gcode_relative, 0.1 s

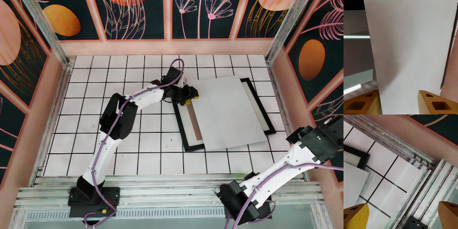R 101 -462 244, 29 -42 -86, -82 -57 0, 67. L 435 -121 56, 15 -74 -65, 9 -65 76, 33. Camera -165 1 948, 50 -1 -87, -2 -100 0

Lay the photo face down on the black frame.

T1 G91 G1 X0.0 Y0.0 Z0.0 A0.0 B0.0 C0.0 S67.5
T2 G91 G1 X-2.9 Y7.6 Z4.3 A2.4 B-0.7 C-1.7 S34.7
